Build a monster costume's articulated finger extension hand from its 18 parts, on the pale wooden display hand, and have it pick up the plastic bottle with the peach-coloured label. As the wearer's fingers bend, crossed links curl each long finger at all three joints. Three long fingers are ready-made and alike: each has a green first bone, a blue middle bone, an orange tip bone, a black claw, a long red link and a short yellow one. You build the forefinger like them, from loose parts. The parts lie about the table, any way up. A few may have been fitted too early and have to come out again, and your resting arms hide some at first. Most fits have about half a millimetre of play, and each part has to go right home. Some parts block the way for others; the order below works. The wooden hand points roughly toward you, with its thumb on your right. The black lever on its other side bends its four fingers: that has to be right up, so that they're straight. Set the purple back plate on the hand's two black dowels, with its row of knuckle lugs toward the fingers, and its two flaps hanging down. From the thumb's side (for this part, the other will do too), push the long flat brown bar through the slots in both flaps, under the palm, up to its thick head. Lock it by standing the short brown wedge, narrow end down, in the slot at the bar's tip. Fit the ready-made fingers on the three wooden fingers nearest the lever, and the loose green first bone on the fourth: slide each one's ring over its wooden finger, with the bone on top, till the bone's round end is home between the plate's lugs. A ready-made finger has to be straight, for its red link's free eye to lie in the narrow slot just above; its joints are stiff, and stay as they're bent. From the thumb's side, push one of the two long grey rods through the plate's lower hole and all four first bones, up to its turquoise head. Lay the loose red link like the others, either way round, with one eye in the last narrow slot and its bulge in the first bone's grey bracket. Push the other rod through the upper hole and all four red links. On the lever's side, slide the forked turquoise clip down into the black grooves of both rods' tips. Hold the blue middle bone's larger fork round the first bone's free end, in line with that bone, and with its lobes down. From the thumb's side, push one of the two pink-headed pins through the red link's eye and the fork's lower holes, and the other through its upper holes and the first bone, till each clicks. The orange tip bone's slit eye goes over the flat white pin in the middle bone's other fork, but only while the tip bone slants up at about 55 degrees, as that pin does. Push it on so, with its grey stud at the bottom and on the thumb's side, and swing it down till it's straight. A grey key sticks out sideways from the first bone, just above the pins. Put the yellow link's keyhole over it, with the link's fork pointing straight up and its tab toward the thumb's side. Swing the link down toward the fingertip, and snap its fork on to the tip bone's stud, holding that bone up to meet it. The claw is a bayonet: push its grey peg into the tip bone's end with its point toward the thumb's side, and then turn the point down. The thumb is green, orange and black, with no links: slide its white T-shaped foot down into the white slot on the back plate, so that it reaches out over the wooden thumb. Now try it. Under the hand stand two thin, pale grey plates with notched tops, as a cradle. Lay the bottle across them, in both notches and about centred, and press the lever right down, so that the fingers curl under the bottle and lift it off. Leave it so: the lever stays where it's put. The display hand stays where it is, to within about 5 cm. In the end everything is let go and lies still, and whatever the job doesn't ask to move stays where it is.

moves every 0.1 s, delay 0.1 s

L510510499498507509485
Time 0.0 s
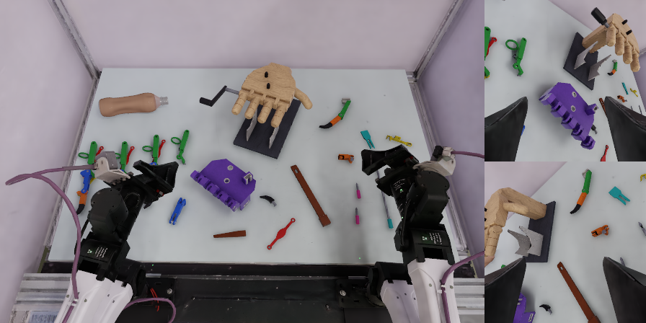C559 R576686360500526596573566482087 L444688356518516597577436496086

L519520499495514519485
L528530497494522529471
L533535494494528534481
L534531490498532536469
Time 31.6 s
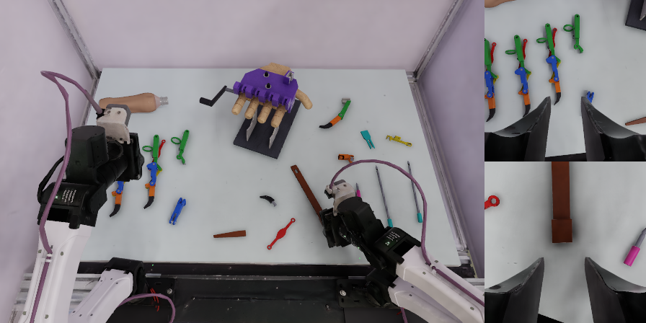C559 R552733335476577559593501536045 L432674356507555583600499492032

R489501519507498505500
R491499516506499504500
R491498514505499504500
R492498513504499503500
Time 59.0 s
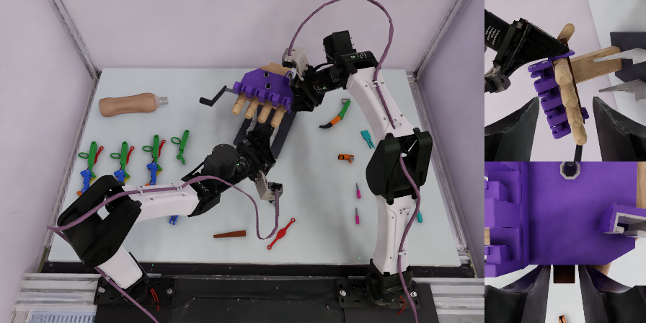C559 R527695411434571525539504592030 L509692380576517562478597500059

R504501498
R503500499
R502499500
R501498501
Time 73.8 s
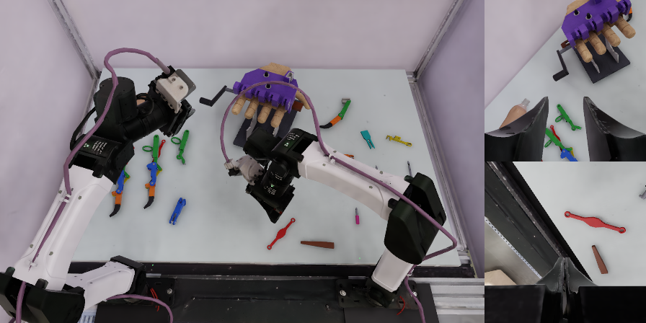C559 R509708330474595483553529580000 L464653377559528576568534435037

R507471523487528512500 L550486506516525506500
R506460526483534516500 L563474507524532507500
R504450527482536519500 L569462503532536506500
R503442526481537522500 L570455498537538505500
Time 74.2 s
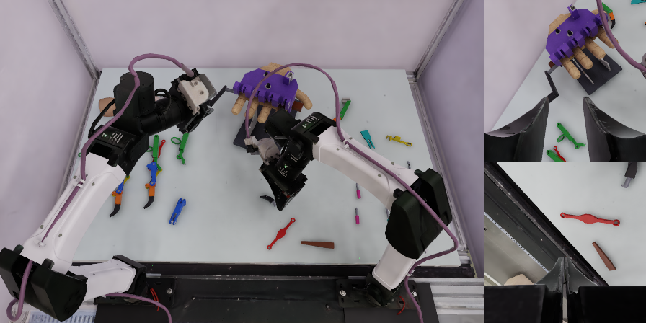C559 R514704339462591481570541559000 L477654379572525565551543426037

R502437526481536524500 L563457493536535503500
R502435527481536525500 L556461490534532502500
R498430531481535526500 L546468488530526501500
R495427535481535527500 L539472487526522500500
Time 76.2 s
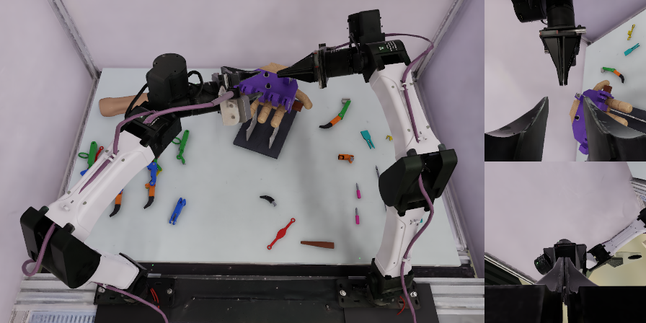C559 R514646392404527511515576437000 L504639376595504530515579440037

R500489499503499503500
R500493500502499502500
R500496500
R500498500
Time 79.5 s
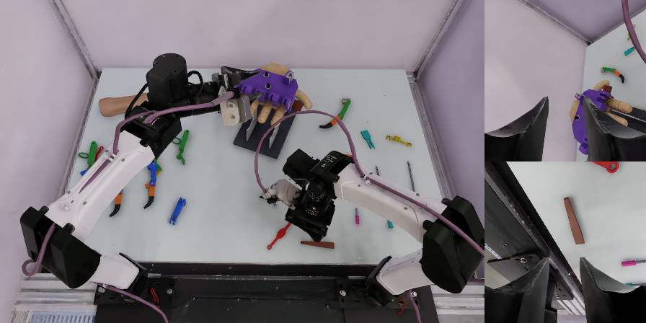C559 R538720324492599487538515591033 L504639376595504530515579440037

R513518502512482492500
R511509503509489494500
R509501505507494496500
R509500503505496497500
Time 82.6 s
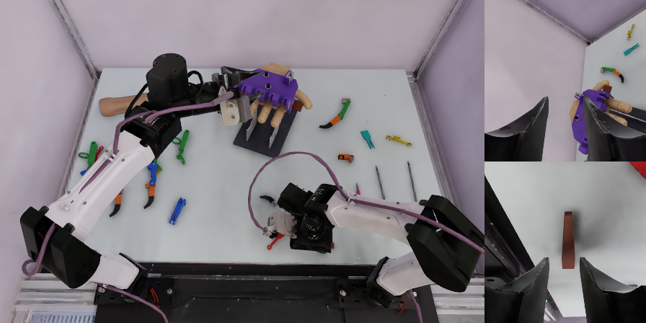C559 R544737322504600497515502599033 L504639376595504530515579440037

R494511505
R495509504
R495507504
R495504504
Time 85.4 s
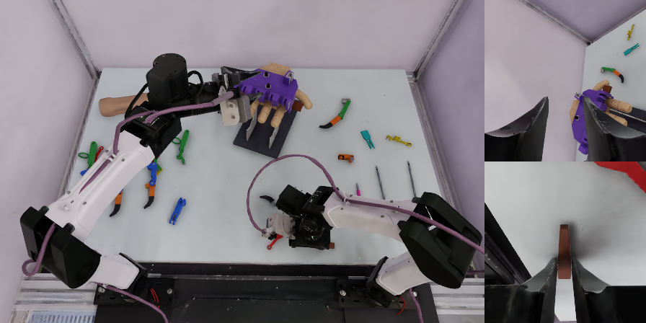C559 R543739323504600498513501599015 L504639376595504530515579440037

R496469501
R499477499
R501486497
R501489498
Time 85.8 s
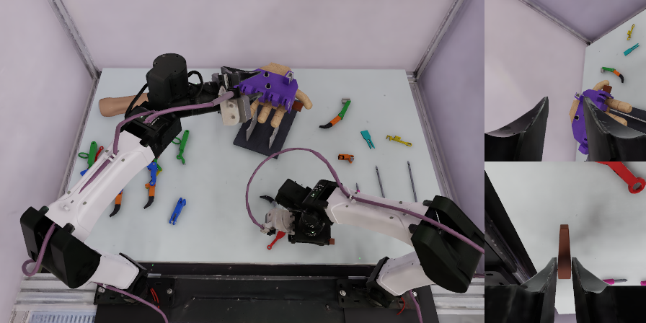C559 R542733323503600499513501599015 L504639376595504530515579440037

R499489499
R498489500
R497490501
R497492502
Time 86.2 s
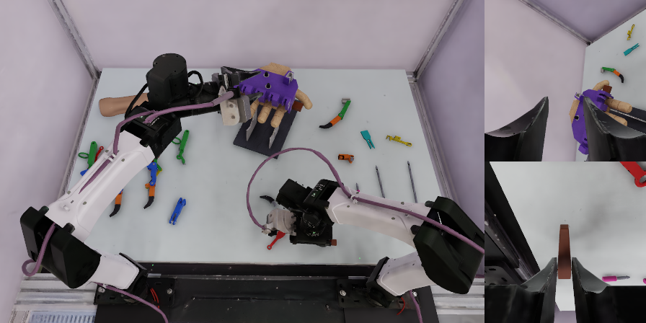C559 R543732323503600498513501599015 L504639376595504530515579440037

R498496501
hold
hold
hold
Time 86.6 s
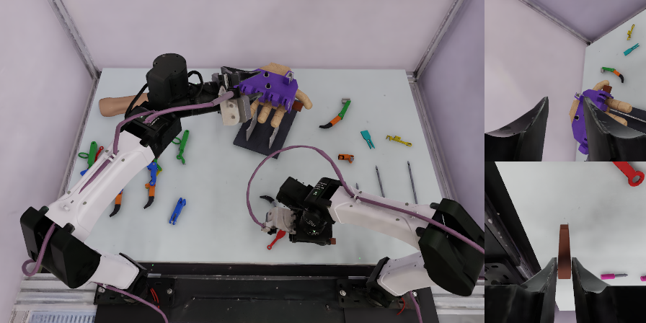C559 R542730323502600498513501599015 L504639376595504530515579440037

hold
R506502497496512502490 L512509502497504499500
R513503494493524505490 L523518503493507498500
R518503489488537507490 L541534504487513497500
R521503483486544507490 L554547504483517497500
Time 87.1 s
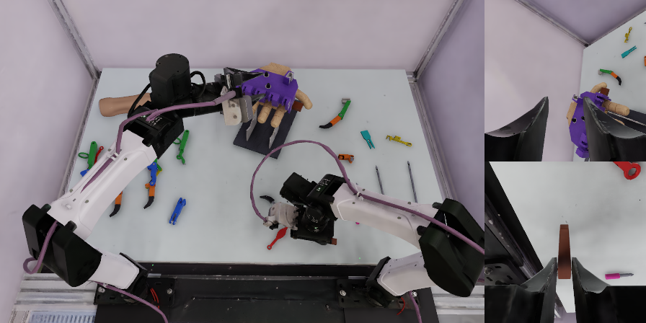C559 R543730324498600496524505597015 L507641376596505527514577437037

R519505475482546507490 L559556499480520497500
R516506471480547508490 L559557493480522496500
R510504471479547509490 L555554485481522496500
R506502472479548510490 L551554480481522496500
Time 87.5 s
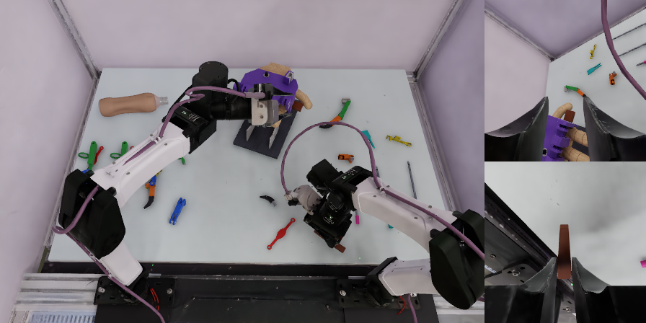C559 R549729322485598488563519576015 L524659377599509510502561421037

R500499474478547511490 L546556476481522498500
R498498476478548512490 L542557473481522498500
R494495479477547513490 L533553473483519499500
R491494482477547514490 L526546474485517500500
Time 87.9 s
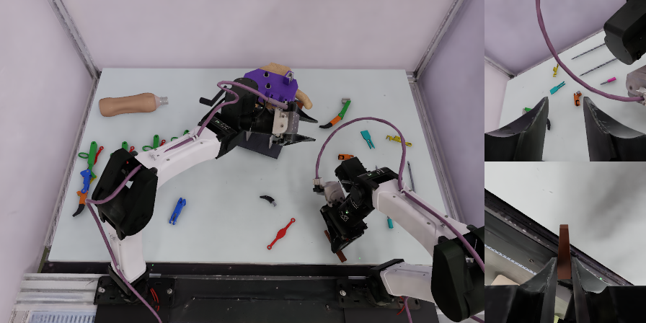C559 R551728318467593485586537535015 L539677371599508489487544411037

R488491487477547515490 L518536476488514500500
R486490491477547516490 L513529479491513500500
R485487498477546518490 L507519485494509499500
R484486504477546519490 L503513490497506499500
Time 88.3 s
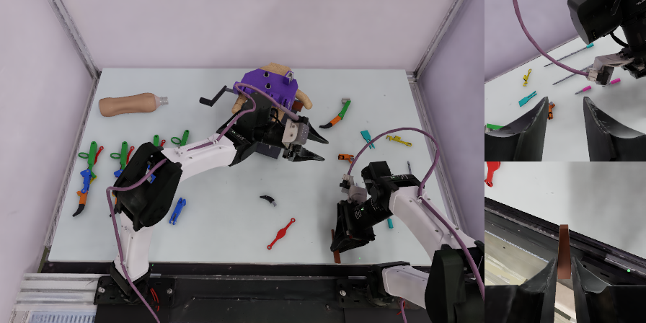C559 R551725318448585491585551487015 L545688365597507477476532408037

R486483512477546521490 L501508494498504499500
R487481517477545523490 L500508495499504499500
R490478527478545524490 L500509495499503500500
R493476534479544526490 L499510496499503501500
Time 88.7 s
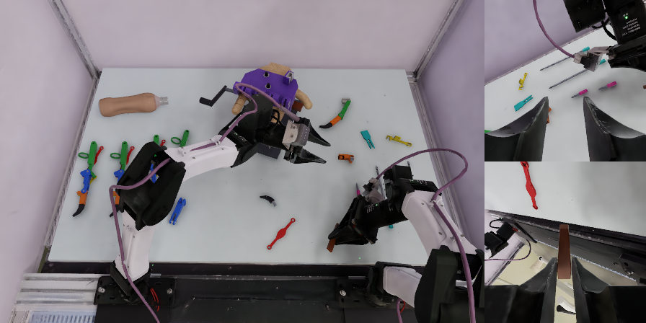C559 R550720324433574505560557444015 L545688364597505475474532409037

R498472547479543528490 L499511497499502501500
R503469557479542530490 L500510498
R508467566479537530490 L500507499
R512464574482534529490 L500502500
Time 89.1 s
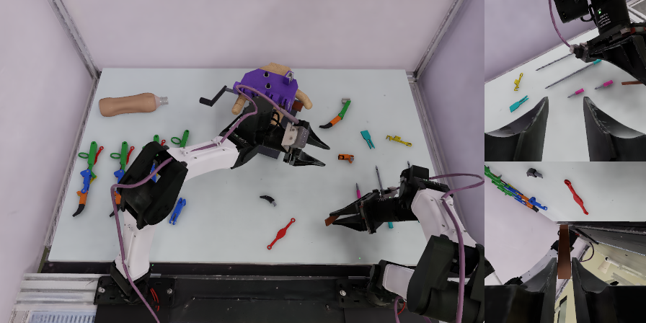C559 R551713336424561522517552416015 L545690363596506473472530409037

R515466570486528527490
R515470561487524526490 L500497500
R514476548489519523490 L500498500
R512479540490515520490 L500498500
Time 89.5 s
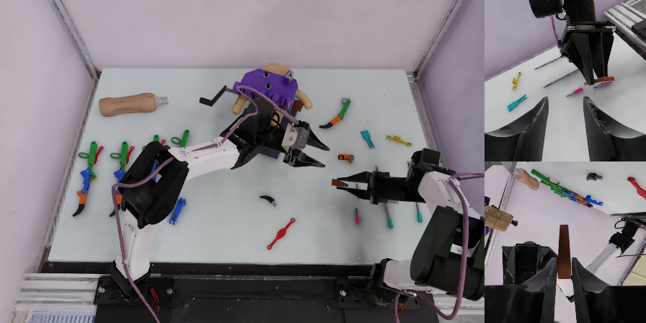C559 R556706355421548537483540410015 L545691363596506472472530409037

R508485527494510515490 L500498500
R505489517496506511490 L500498500
R502494509498503508490
R501496506499502506490
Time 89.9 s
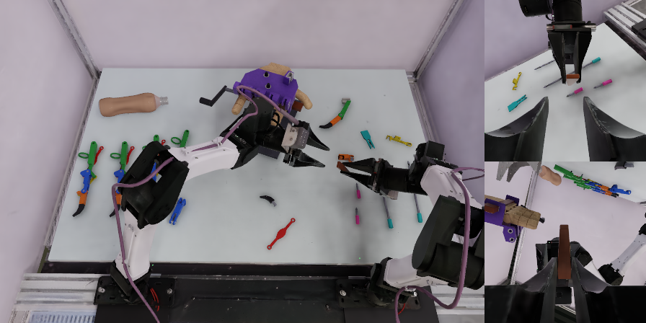C559 R558702362420543542470532410015 L545691363596506472472530409037

R501497505500501505490
R501497504500501505490
R501498503500501504490
R501498502500500503490
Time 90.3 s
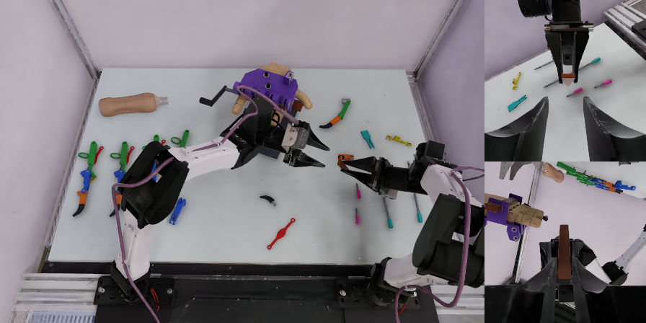C559 R558702363419540542468530410015 L545691363596506472472530409037

hold
hold
hold
hold
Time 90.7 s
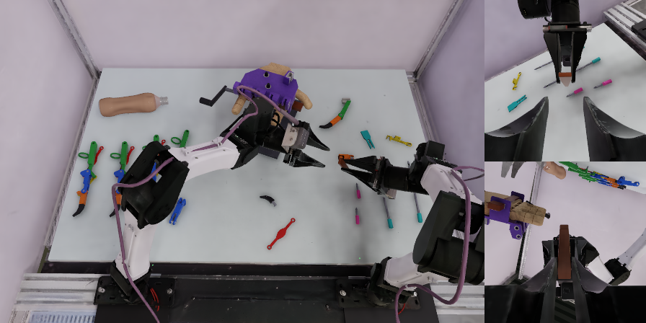C559 R558701363418538542467529410015 L545691363596506472472530409037

hold
hold
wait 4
L508499498
L516499496
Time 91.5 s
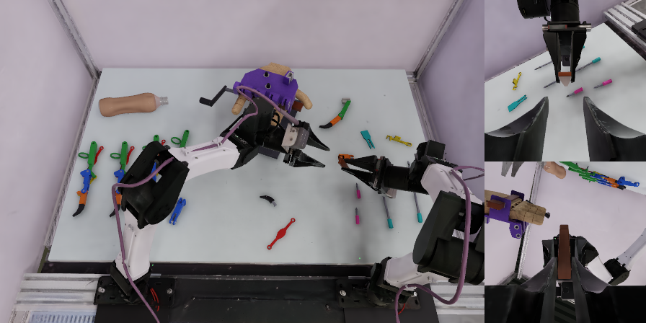C559 R558701363418538542468530410015 L545691363596506472472530409037

L516499496499500500500
L519499498
L518501502
L518504505
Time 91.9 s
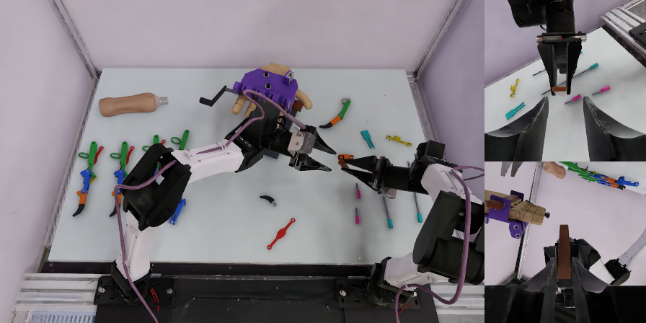C559 R558701363418538542468530410015 L549689360596505471471532410037

L515507505497498502500
L514507504497498502500
L513506504497498502500
L513507504497499502500
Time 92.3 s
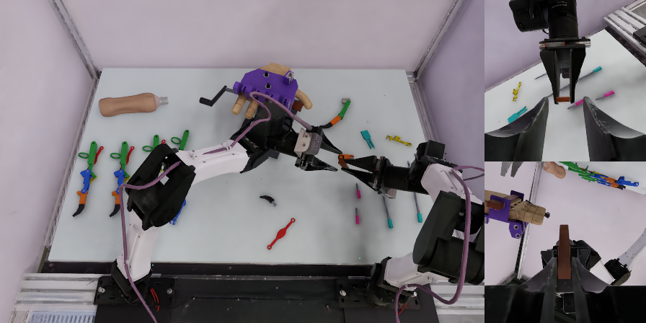C559 R558701363418538542468530410015 L552689359596505472472533410037

L514508503496499502500
L513510503496499503500
L510510504496499503500
L507508504496499503500
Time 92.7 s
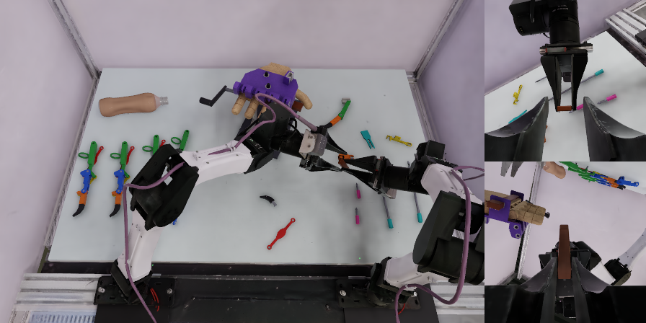C559 R558701363418538542468530410015 L555689359596505471472534410037

L505508505496499502500
L504508505496499502500
L504508505496499502500
L504508505496499502500
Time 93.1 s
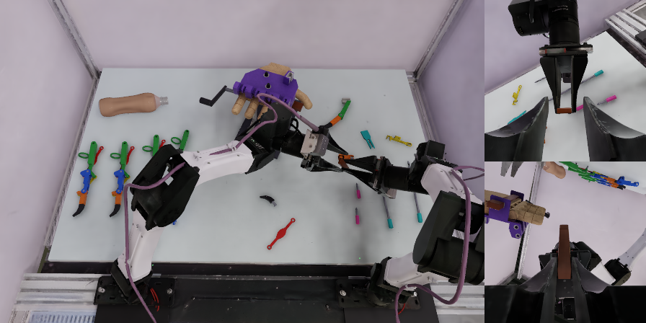C559 R558701363418538542468530410015 L556689359596505472472533410037

L504507505497499502500
L503504504
L501501502
hold
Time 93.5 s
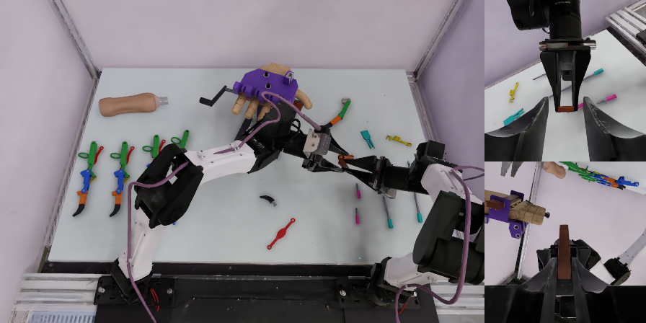C559 R558701363418538542468530410015 L557691360596506472472530409037

hold
hold
L499499500500500500462
L499499500500500500462
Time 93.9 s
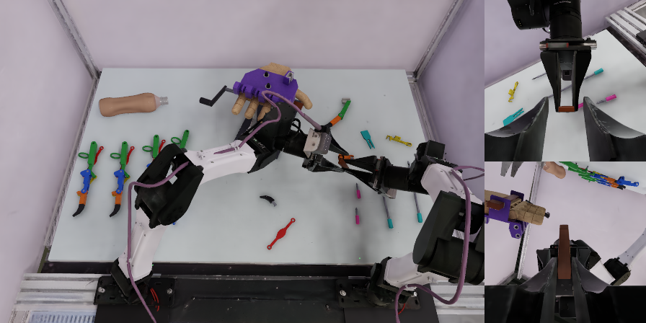C559 R558701363418538542468530410015 L557691360596506472472530409030

L500499500500500500477
L500499500500500500485
L500499500500500500485
L500499500500500500485
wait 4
R500501500500500500514
R500501500500500500513
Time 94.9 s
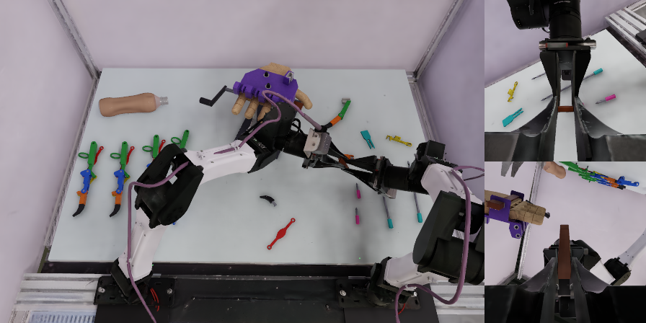C559 R558701363418538542468530410015 L557691360596506472472529409016

R500501500500500500512
hold
hold
L500498500
L500498500
L500498500
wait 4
R509496494 L491487502500498500490
R520491489 L482475503
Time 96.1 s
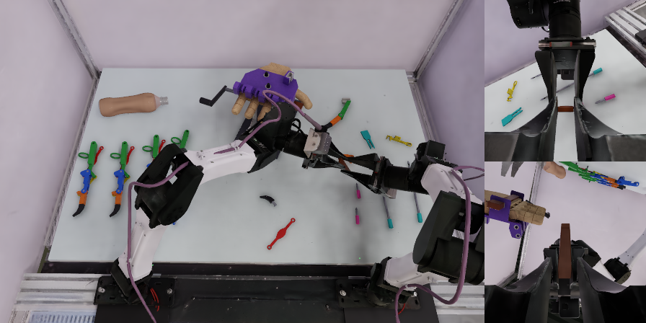C559 R559701363418538542468530410027 L557692360596507472471529409016

R524485485502498496500 L467457502499495501490
R521482482504494493500 L452441500498494501490
R504482478510486484500 L439433499497491502490
R492484477514481476500 L435437498496490504490
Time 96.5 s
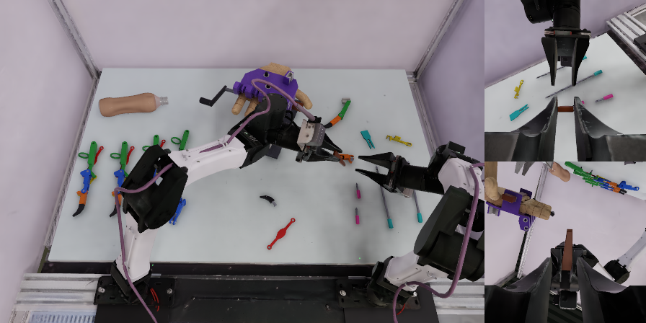C559 R567697362421541545468536412027 L550680361597506476475529408016

R486488477517478470500 L437451506490485508490
R484489477521476466500 L440466517485479511490
R488492479524476464500 L444479535479472514490
R493498482524476463500 L447481548477466514490
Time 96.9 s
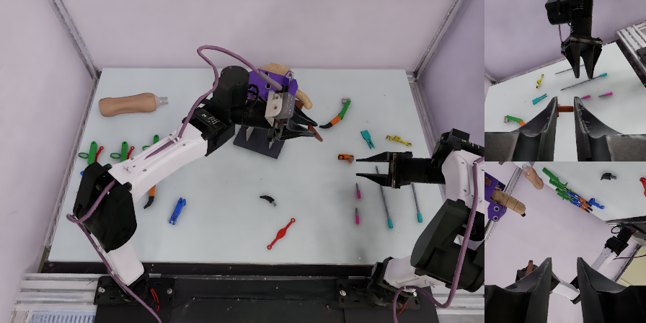C559 R564692357426555538498555417027 L531657363599507490489527404016

R498503485524477462500 L447481556476461514490
R501504489525478462500 L446485558475458513490
R506502493527478461500 L441490557475456513490
R510499498529479461500 L438499558474455512490
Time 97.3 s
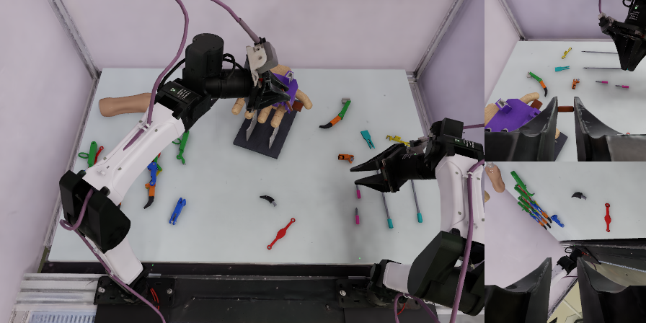C559 R562692352439570536536566434027 L517645380595516525523511403016

R514496504531480460500 L434514559473454512490
R517493508533480460500 L431526559472454512490
R519487512534481460500 L431536558473455511490
R521483514534482460500 L432538558476456510490
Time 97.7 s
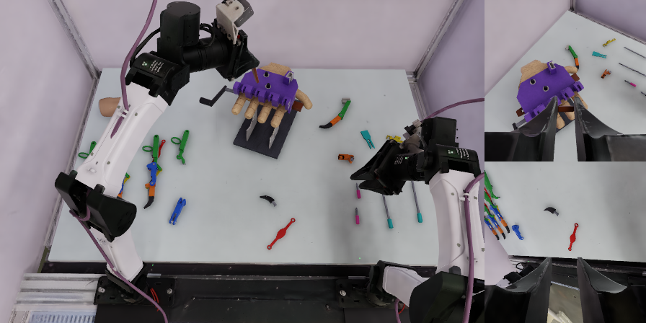C559 R563691350457578545570560462027 L499638397576529559562498421016

R522477516534484460500 L444548560480462508490
R523472517535486459500 L455555563483468507490
R523468517534489462500 L471565564487476506490
R522465517532491464500 L482567565490482505490
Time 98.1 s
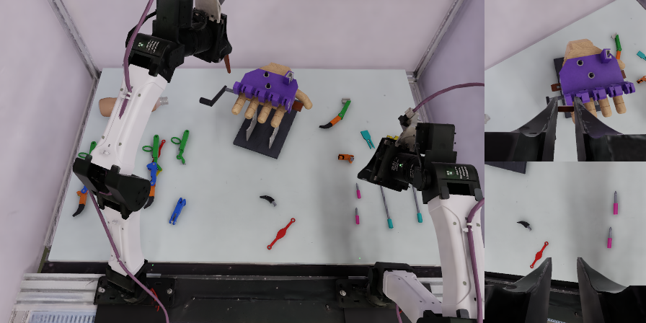C559 R566685350475575561592538492027 L485648416549544576586493449016

R521467516528494470500 L491565557493487503490
R519470515524496473500 L497555551496489502490
R515478513518499482500 L508534525499492501490
R510485512513500488500 L519512506503495499490
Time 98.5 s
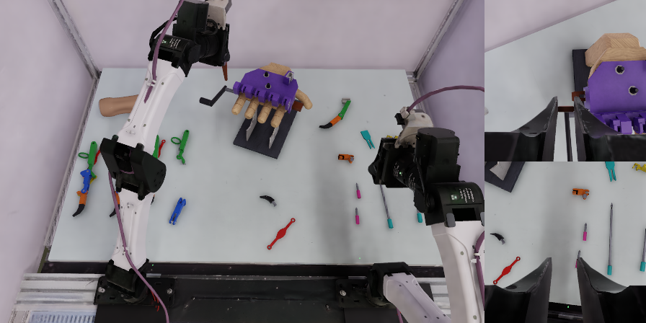C559 R570677351488564576599512506027 L483669431536555575592492461016

R507491511509501493500 L524502493504497499490
R504495511506501496500 L529495487506499498490
R502496510505501497500 L521481491508499497490
R501496510505500498500 L509474497509499496490
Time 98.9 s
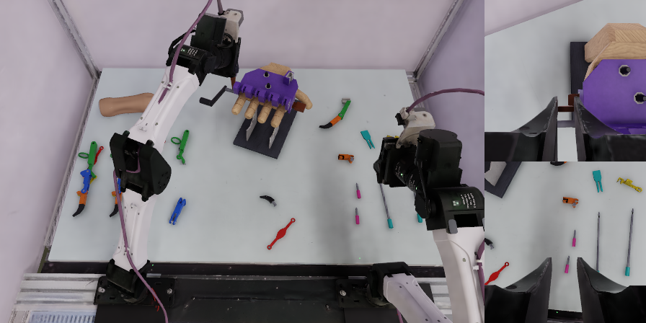C559 R572675352492561579600505507027 L490679430533559573593493463016

R501496509505500498500 L500473503508498496490
R501496507504500499500 L497478504507498497490
R501496504 L498479504507499497490
R500497502 L498479504507499497490
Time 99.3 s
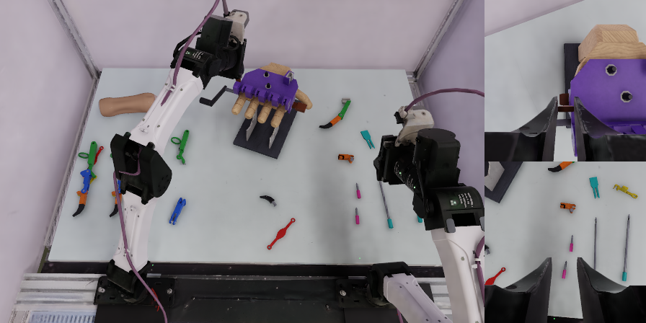C559 R573675354493558581600503507027 L492678428534558574593493463016

L498480504507499497490
L498482504506499497490
L498489504504499498490
L497501501
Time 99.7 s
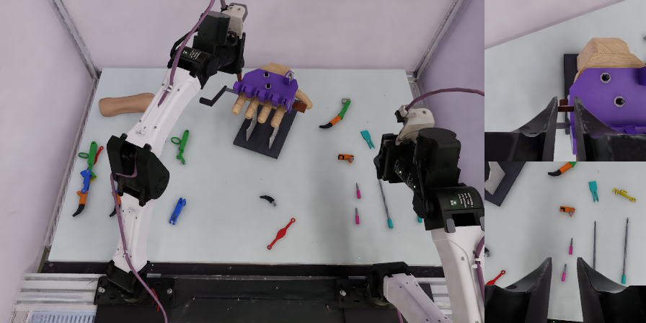C559 R573674355493557582600503507027 L492671430535550579593493463016

L497512499496500502490
L497515498495500502490
L499515498495500502490
L500514497495500502490
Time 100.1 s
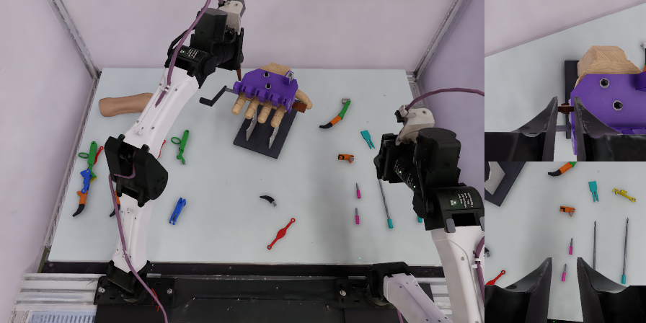C559 R573674355493557582600503507027 L492669430535548580593492464016

L500513497496500502490
L501512498497500502490
L501510500
L501507500
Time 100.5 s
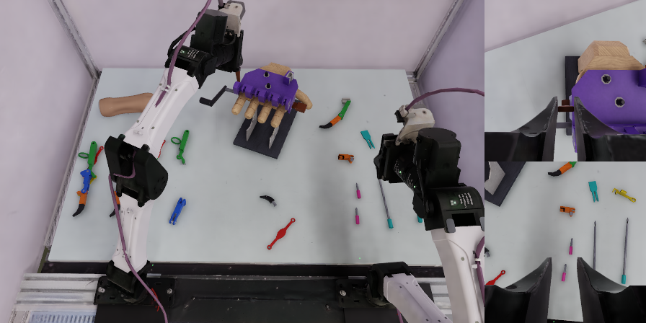C559 R573674355493557582600503507027 L491671429535551579593493464016

L502504501
L502504501
L502503501
L502503501
L502503501
L502503501
L502502501
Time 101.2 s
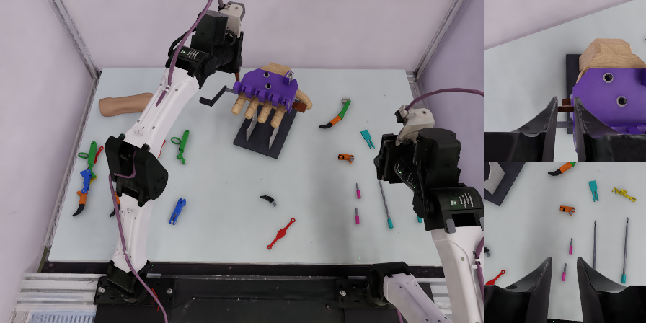C559 R573674354493557582600503507027 L491672429534552579593493464016

hold
hold
L500498500
L500497500
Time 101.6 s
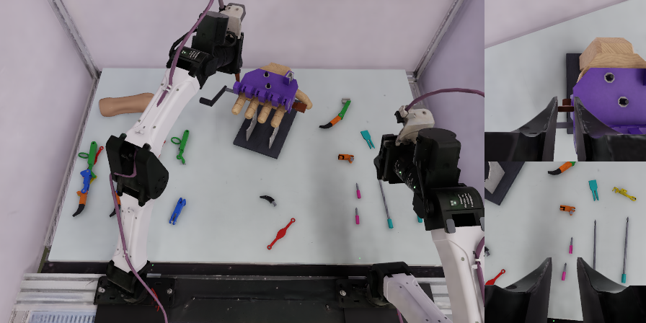C559 R572674354493557582600503507027 L491673430534552578593493464016

L500498500
R493499511501496502500 L500498500
R487499523502492503500 L500498500
R476499542504486505493 L500498500
R469497557507480506493 L500498500
R463497568509475508489 L499498500
R461494571513472509493 L500498500
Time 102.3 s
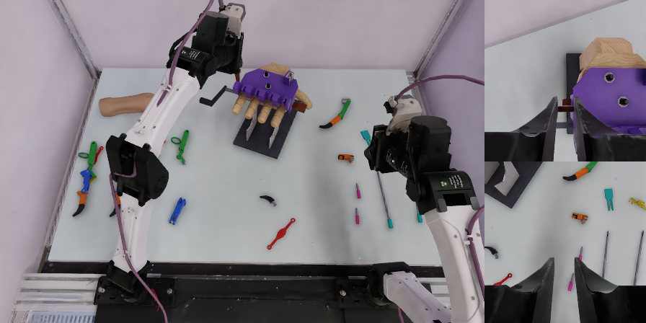C559 R567677364481559579598508518020 L491673430534552578593493464016

R459492571518469510490 L500498500
R457488571522467511494 L500496500
R457493570525463511492 L500496500
R458499567526461511500 L500496500
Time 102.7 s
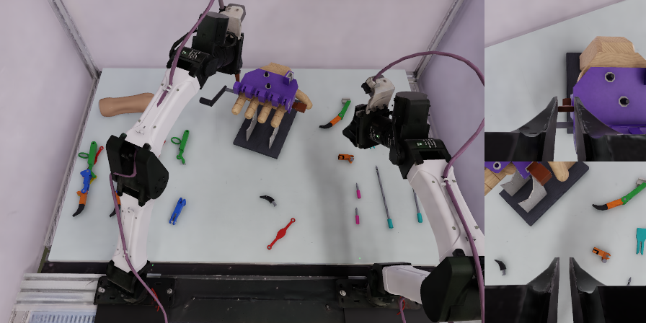C559 R557684383456552573589516543008 L491673430534553578593493465016

R462504558528459511493 L500496500
R465506550530459512500 L500497500
R470502537531462511500 L500497500
R474498528530466510500 L500497500
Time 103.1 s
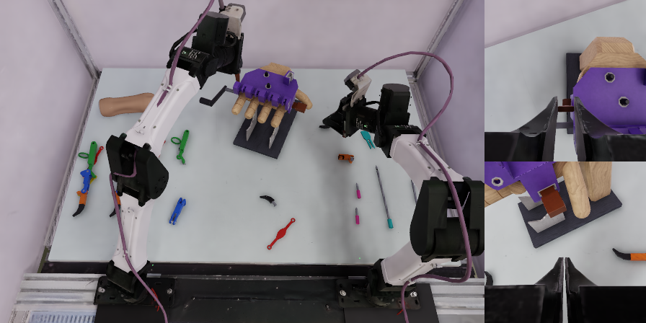C559 R547697399428537559568520571000 L491673430534552578593493464016

R475487519526474507500 L500497500
R474479516522482504500 L500498500
R480475511517489502500 L500498499
R485478507513492501500 L499498500
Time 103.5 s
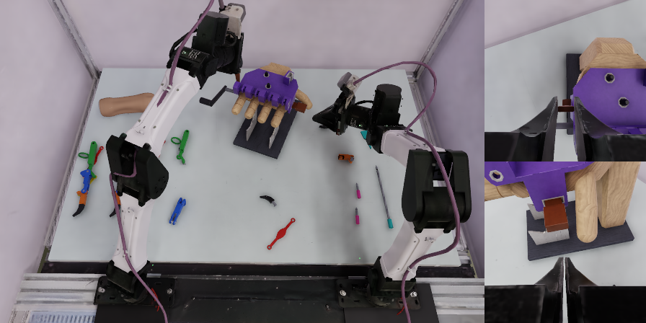C559 R542700405415523548551511585000 L491673430534552578593493464016

R489485504509494501500 L500498500
R493489503506495501500 L500498500
R494491503505496501500
R494492502504496500500 L500498500
